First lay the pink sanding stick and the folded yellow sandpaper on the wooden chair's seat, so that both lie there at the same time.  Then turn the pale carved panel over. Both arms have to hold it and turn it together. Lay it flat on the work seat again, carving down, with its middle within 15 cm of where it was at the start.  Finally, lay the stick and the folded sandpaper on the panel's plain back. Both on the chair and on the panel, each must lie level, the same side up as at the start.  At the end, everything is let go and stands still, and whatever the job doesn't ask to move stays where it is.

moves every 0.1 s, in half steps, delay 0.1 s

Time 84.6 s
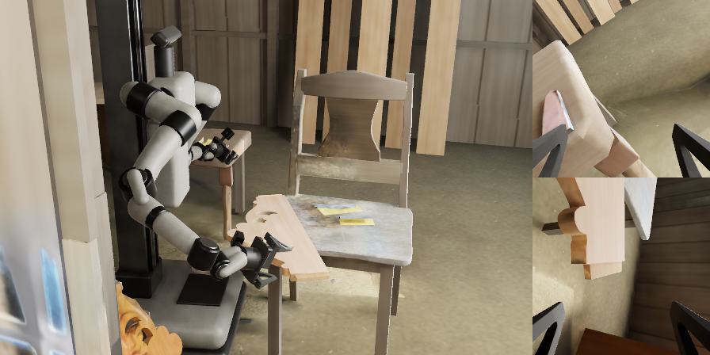C520 R507688602575540553543410506085e412640617 L456705901549532581572538442084e416666779

L440492541481476492500
L438492537479476490500
L436492535479474488500
L433490534478474486500
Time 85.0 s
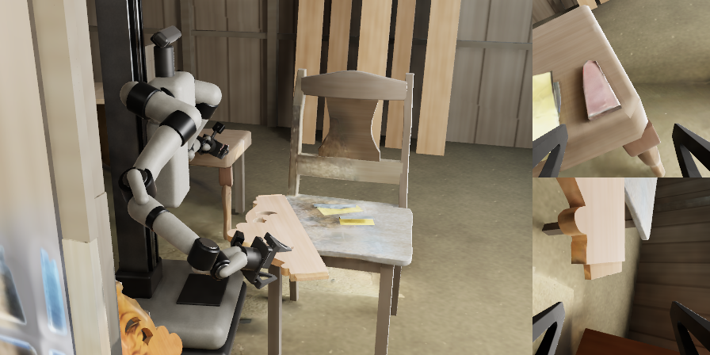C520 R507688602575540553543410506085e412640617 L442703909536541584583526451084e418664782

L439490529480474486500
L460492521487484489500
L467494514489486489500
L463496512487484489500
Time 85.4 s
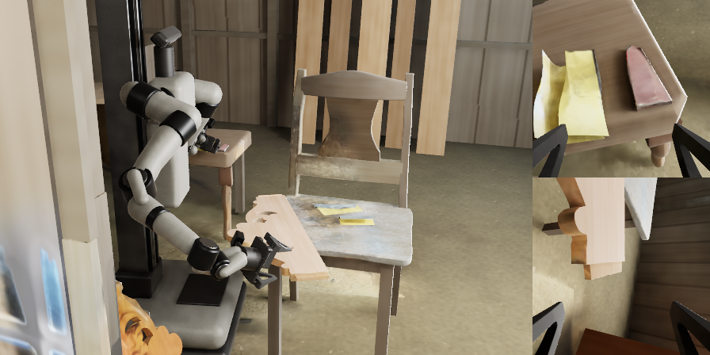C520 R507688602575540553543410506085e412640617 L434703913528548583591515461084e420661786

L457492513487484489500
L473492511491488491500
L481496514491492493500
L485502514491492493500
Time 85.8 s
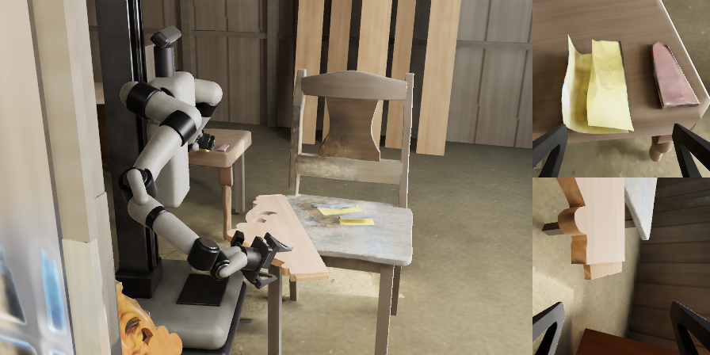C520 R507688602575540553543410506085e412640617 L428702915524552582594508468084e421659789

L483500514491492495500
L489498511493494495500
L489498511495494494500
L487498510495494494500
